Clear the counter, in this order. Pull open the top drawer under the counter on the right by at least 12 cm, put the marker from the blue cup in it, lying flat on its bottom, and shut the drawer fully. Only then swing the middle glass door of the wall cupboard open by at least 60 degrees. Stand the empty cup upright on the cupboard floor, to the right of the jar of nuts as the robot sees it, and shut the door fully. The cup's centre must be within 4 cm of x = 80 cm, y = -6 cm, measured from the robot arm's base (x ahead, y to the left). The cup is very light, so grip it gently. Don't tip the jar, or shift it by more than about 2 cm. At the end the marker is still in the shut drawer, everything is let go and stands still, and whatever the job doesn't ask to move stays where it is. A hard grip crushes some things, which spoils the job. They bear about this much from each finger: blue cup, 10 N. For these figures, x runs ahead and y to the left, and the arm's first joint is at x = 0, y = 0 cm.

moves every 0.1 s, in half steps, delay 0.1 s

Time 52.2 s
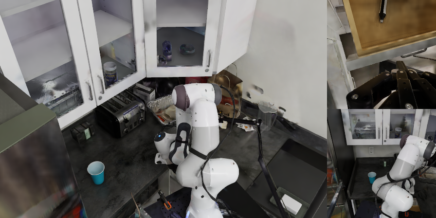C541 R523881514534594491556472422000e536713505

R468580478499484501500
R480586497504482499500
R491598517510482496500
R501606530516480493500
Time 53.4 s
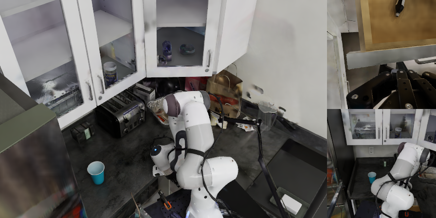C541 R525898519538593503568474431000e528728512

R544510576520476506500
R551510592522472506500
R554510601524470505500
R554518603527472502500
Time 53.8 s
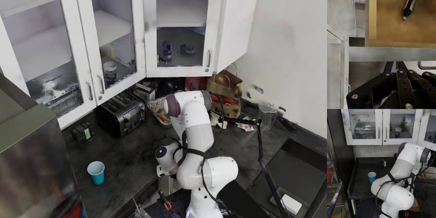C541 R531899526535593514576481439000e529729513

R554526601530474499500
R554540595536480494500
R553552588537484490500
R547562582537488487500
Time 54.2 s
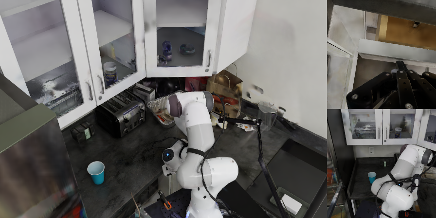C541 R540902540536587534583487446000e531734515

R540568575537488487500
R532566563533490488500
R528562556530492491500
R524552549523494495500
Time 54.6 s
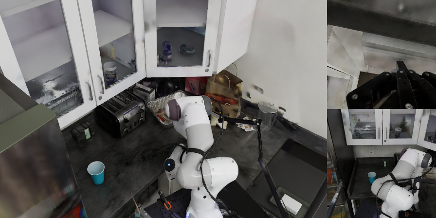C541 R545909548540578548584489447000e530742517

R520544544517494498500
R519536540513494499500
R521532540513494499500
R519524532510494499500
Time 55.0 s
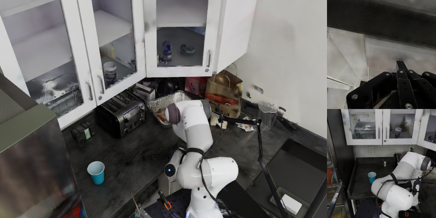C541 R546912551541575551584490447000e530747518

R516520526508496500500
R512516519507496502500
R511514514504496502500
R510512513504496502500
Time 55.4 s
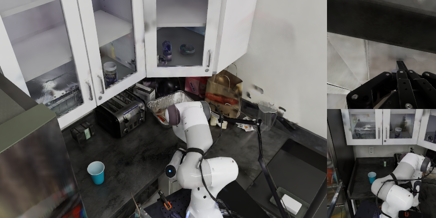C541 R547913553541574553585490447000e530749518

R510512510504496502500
R500496497497498506500
R489478483488500508500
R474452461476504512500
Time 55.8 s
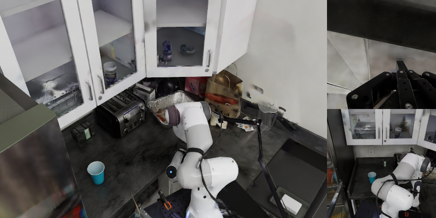C541 R547914553540575553585492448000e530748518

R459428439466506516500
R449406422458508517500
R446390411456510517500
R446378408460514513514
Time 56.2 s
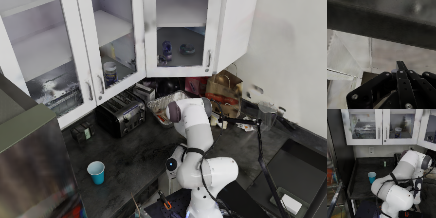C541 R541905546534586537584490446002e531737516

R448370406463516507509
R450364412469516499520
R451360419476516492512
R457374431482512490518
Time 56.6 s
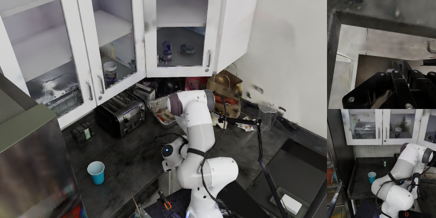C541 R535890538538590522578482440023e531723510

R461390438486510491509
R476422451490504493507
R490448460493502496500
R497468467493500498500
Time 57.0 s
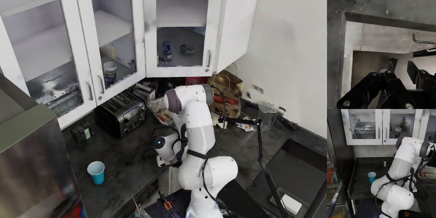C541 R532881534541589518575478438031e528714505

R497478473494500500500
R495480477
R495480480
R493480484
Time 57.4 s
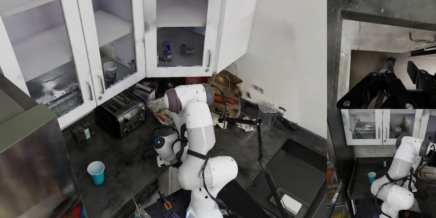C541 R532880532542589517575477438031e528712503

R493484490
R495490494
R497496497
hold
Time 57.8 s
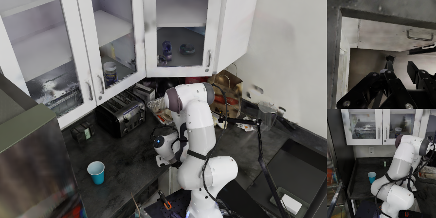C541 R531878531541590516575477439031e529710502

R501504501
R500504503
R500504503
R500504503
R500504503
